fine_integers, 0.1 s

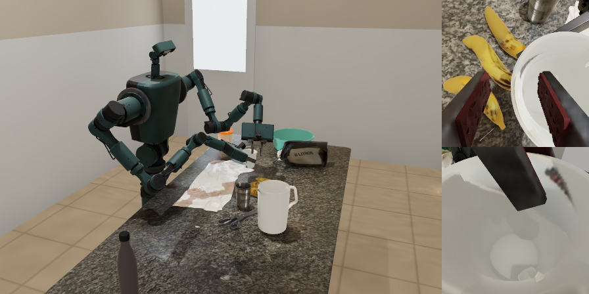R 475 29 146, 64 60 -48, 68 -73 -1, 68. L 507 43 170, 15 -60 -79, -93 -35 8, 32. Camera 948 -1679 847, -32 88 -34, 94 34 0
47531,2926,14574,-22540,-8857,-13262,6774,50654,4295,17023,21698,-14662,6726,3243

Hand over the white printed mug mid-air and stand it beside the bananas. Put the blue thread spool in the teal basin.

47430,2963,14791,-22529,-8873,-13267,2717,50754,3789,16362,21678,-14739,6751,3108
